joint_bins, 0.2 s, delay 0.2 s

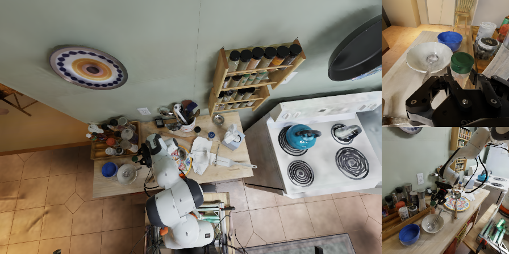R joints 3 21 17 -131 78 120 30, 407 361 85, -23 87 -44, 97 26 1, 41. Camera 286 -25 1206, 30 -1 -96, -4 -100 0

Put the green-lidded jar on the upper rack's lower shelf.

117 101 119 111 131 116 134 3
